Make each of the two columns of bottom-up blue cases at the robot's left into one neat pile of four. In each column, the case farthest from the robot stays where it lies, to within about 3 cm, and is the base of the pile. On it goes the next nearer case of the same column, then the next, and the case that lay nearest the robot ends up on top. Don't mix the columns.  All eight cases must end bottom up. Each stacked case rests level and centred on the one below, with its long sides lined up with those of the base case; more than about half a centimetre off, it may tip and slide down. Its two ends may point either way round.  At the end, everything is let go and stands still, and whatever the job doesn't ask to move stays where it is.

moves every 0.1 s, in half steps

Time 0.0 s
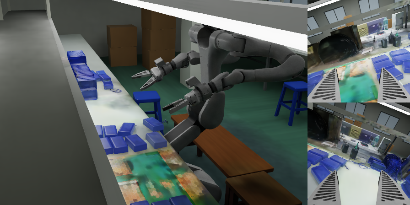C520 R471655757412537469457466583119e631619792 L515655638412536469477527594119e665594634

R497512480502492494500 L485514512500512489500
R494526459503484486500 L469530525499524478500
R488526451504482484500 L461534530499530474500
R485522450506480485500 L457530531496530475500e444526450
R484524445506478485500 L455528528496530475500e427522439
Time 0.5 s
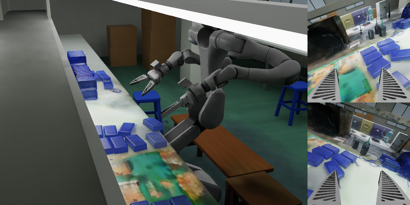C520 R471664746424550459440471575119e617634798 L509664645417554487503528596119e656595625

R481522446505478487500e383592529 L453526523496532477500
R481524446506478485500 L452524521496532477500
R482528444506478483500 L454526521496530475500
R479526441506478485500 L451522518494530476500
R478528443506478485500e357544511 L452526521494532476500
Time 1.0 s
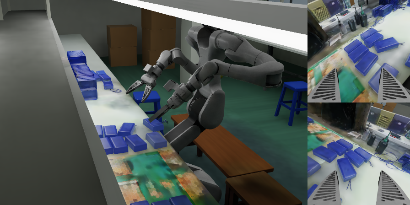C520 R469673732442562447423479560119e585651805 L499673653431572508535523591119e630590609

R482530440504478482500 L454526519494532476500
R478528445506478483500 L452524521496530477500e371462467
R480526444506478483500 L437506509494530481500
R480528446506478483500 L425504519496536477500e362606470
R480528446504478482500 L413506534497544473500e324600475
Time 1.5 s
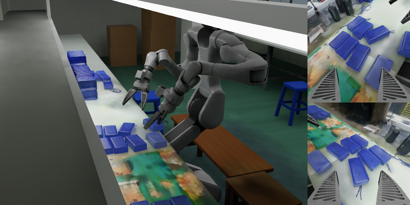C520 R467682717466573441410492542119e554655804 L497684655447583519553515583119e609586604

R478528449504478482500 L404508552497552467500e285572482
R481528453504478482500 L404508558497558463500e260530492
R482526457504478482500 L407508555494560459500e248490507
R483530460504478484500e407468498 L414508543491560460500e251458521
R482530463505480487500e418466502 L424504527488556464500e272438535
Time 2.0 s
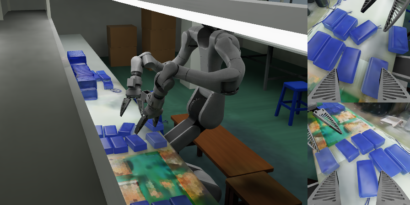C520 R466692705492579439403508523119e533651801 L488693665475591534576497565119e581596603

R475518487504490495500 L436490506486542474500e331438536
R482512491501494498500 L442488496490528488500e388452533
R499518491501494496500 L454496502497514497500
R502518490501496496500e479486509 L478514507500508496500
R499512491500496496500e478484513 L487516506500506496500
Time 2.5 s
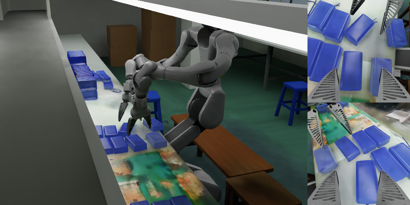C520 R465697702498580440402511518119e525647801 L480695666492594532586490550119e557589609

R491510501 L489514507499506497500
R494508498 L494512504
R501506496500498500500 L496510505501504498500
R502506494501496498500e486490508 L497512501
R502506494e486488510 L495510502499504497500
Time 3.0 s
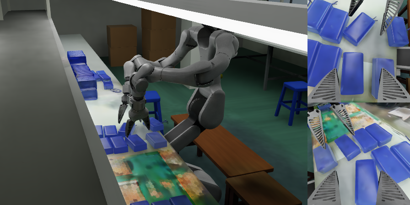C520 R464699702500581441402512517119e523646802 L479698667495594532587488547119e554589611

R492504499 L497510503e481486510
R497504497 L495508502501504498500e481484510
R501502496 L490498498
L496496500
R501500496
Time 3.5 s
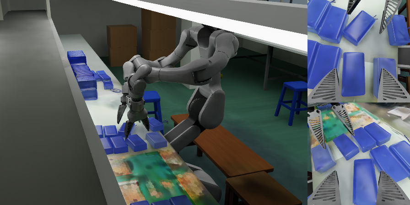C520 R463700702500581441402512517119e522645802 L478700667497595532588488546119e551588613

R501500496
R503500497
R503498497
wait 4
R503518497499498497500 L502518505
R506534496 L505536510499498497500
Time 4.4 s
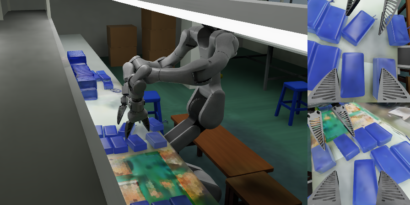C520 R464701701500581441402512516119e522645802 L478700667497595533588487545119e551588613

R504526500 L506530507
R504512501 L504514501
R499504504 L499504497
R499504504 L499504497
R499504504500500500460 L499502497499500502460
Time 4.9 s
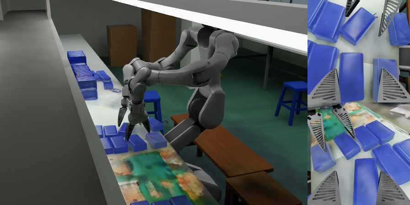C520 R464704701501580440402513515119e523646802 L479704669498595532588486546119e550590614

R499502504500500500460 L499502497499500502460
R499502504500500500460 L501502498500500500460
R499502504500500500465 L500502500500500500474
R499502502500500500473 L500500500500500500483
R499500502500500500493
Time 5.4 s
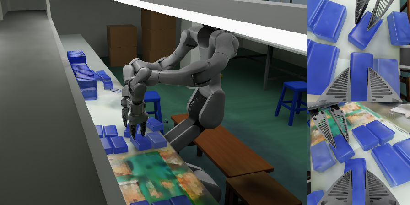C520 R464704701502580440402513515038e524646802 L479704668497595532588487546047e550590614

hold
hold
hold
R498484499500500500507 L500486500500500500507
R500470500500500500507 L500472500500500500507
R477474492501488503522 L467474490499506502525
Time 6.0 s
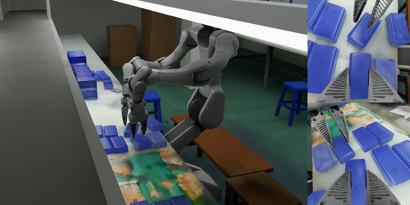C520 R464702701503580441402513513047e521645802 L479702668498595532588486545059e550589614

R459486483501478503519 L438482483499512504522
R454486487499482504511e441458498 L445490486499510504512
R447484487498482506520e440454495 L445490488499512504523
R440488489500476506518 L436492483499516504522
R449482488499482504510 L447492489499512504512e459474536
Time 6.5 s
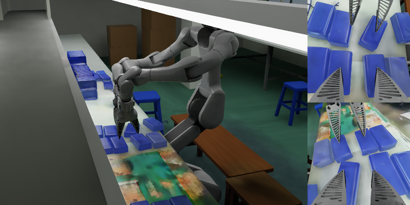C520 R456701698513580442401512494077e508635798 L466700664500595532593488536095e541586621

R447482482498482506520 L448500490499506504508e458480544
R446490478500474504519e440450450 L430500483499506504507
R434492471498478506515e439446439 L452500493
R424482470495490507507 L482500502
R451490476497496503500
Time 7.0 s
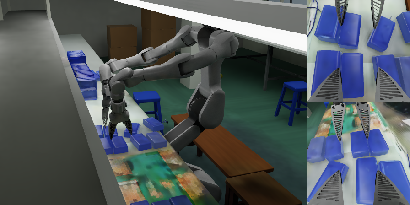C520 R443701694520580444403510480099e497627787 L456700662499595531594490533101e533584630

R482494485
R494496493e491488495 Le497488503
R499514497e494490500 L499514497e495492507
R494520498 L492518499
R494518498 L499522502
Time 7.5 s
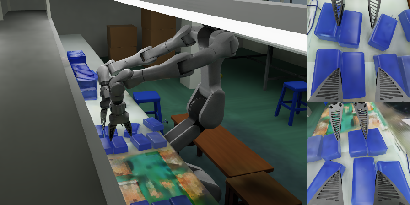C520 R441703694520581444403509479100e496625785 L456703661499595531594490532101e532584631

R500508496 L503516503
R502504494 L503508503
R501502496 L502504501
R503502497 L502504501
R503500497500498500462 L502504501500498500461
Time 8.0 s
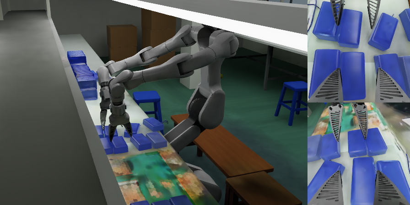C520 R441704693520580444403509479091e496626784 L456704662499595531594490532092e532584632

R503500497500498500462 L502504501500498500461
R501500498500500500479 L504502501500500500480
L504502501500500500505
hold
hold
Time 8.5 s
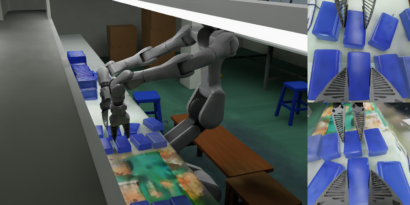C520 R442704693520580444403509479060e496625785 L456704662499595531594491533062e532584631

hold
hold
R500486500500500500507 L501488498500500500506
R500472500500500500507 L501474498500500500506
R501476498498500512515e498488552 L500478500498500512514e525468462
R501488498495500526512e513498581 L500490500493500525512e549472437
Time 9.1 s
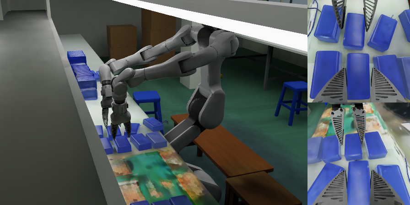C520 R442701691515581443402503479073e496625789 L457702663494595529594496533074e535581627

R499498508495500532517 L503490492489500530516
R508504507493500530512 L507492494489500530511
R510508508498500516507 L504494495494500517506
R505510510 L501496496
R495504507 L494496498
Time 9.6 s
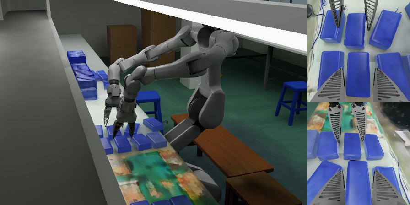C520 R443701692502580440403487479086e501626802 L458702662480595524594512532087e544579617

R496502505 L494496498
R496502505 L494496498
R497500503 L494496498
L496498500
hold
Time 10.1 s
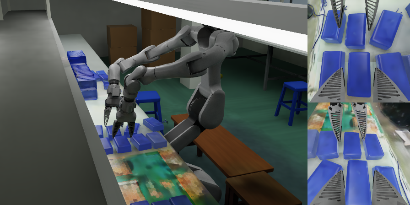C520 R443701692502580440403487479086e501627802 L457701662479595524594513532087e544580617

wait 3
R500514500 L500512500
R500526500500498500500 L500524500
R503532497 L499532502
R506534496 L499534502502502501500
R506534496498496499500 L502534501
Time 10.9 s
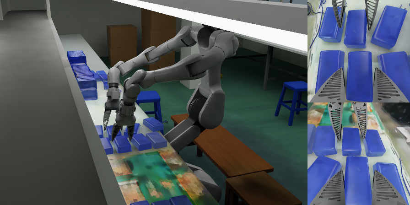C520 R442707693502580441403486479086e502628801 L456707662478595525594513532087e544583618

R508534496 L504536500500504500500
R506522496 L502524501
R504510495 L499512502
R502502494500496500486 L500506500500500500486
R504500495500496500486 L502504501500500500486
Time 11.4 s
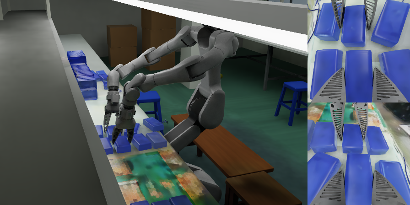C520 R442711693503580440404487477084e502629799 L456710662479595525594513531081e543585619

R504498495500498500489 L502502501500500500493
R504498495500498500490 L502502501500500500494
R503500497500498500490 L502502501500500500494
R501480503 L504482495500500500504
R499460508 L506464489
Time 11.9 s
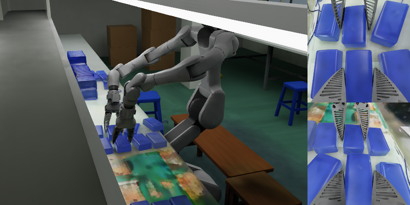C520 R442709693504580441404486476084e502629799 L457708661478594525594514531080e544584618

R493438519 L505440481
R492426521 L506426479
R493452514 L501448485
R496482505 L496476494
R502496501 L500494500
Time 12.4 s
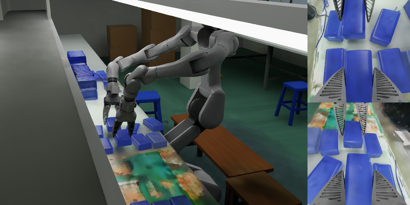C520 R441699696503581441404486476084e500625803 L458699658478595524594514531080e547578615

R502496501 L499494502
L499494502
L499496502e501508498
hold
L504504500
hold
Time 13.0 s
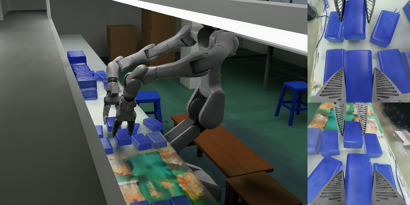C520 R441698696504580441404487476084e500625803 L457698658478594525594513531080e547579615

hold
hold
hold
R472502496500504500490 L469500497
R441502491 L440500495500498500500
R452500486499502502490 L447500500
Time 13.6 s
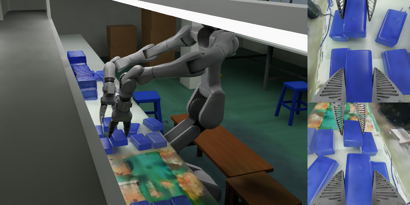C520 R435699695503580440403487479084e498624799 L451698657479595524594513532080e543579619

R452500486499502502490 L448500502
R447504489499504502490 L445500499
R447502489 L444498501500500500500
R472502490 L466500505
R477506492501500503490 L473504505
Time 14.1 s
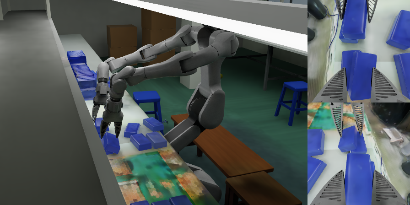C520 R424699693500580440403487482084e495623791 L441699656479595524594513533072e535581627

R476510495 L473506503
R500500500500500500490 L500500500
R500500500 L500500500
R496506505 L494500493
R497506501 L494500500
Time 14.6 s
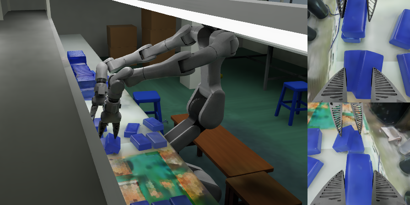C520 R422699694500580440402487483084e494623788 L439699655479595524594513533073e533582630

R503502497 L499500504
R503502497
R503504497 L512496507495506513509
R501504498 L525492507490510528509
L537494499486512531510
L536496494487512529506
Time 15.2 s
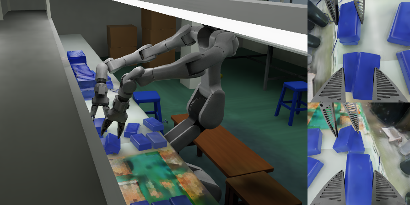C520 R422699693500580440402487482084e494623788 L442698657463591520592532523084e544581617

L523500496493506519500
L522504498494506517500
L520506499492508521500
L525508503493508519500
L515506499497504509500
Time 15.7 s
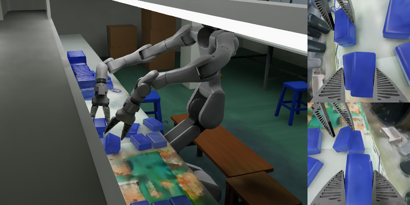C520 R422699693500580440403487482084e494623788 L447698657450585517586548515085e555583610

L511506500497502508500
L507504498496504511500
L515508501496504511500
L513508500497504509500
L513508500497504509500
